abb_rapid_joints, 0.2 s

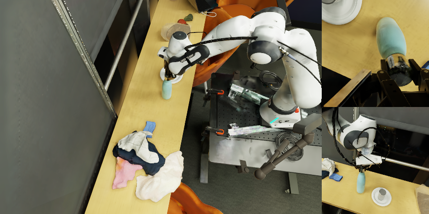R joints 1 34 -14 -113 28 152 -64, 626 -139 251, 15 5 -99, -49 87 -3, 37. Camera 520 635 1394, 9 -44 -89, -99 -17 -1
MoveAbsJ [1.2,34.2,-14.2,-112.9,28.1,152.3,-63.6], vmax, fine, tool0;
g_MoveTo 37.3;

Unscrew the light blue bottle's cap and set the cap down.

MoveAbsJ [1.0,33.1,-14.1,-113.4,26.9,149.6,-65.6], vmax, fine, tool0;
g_MoveTo 0.0;
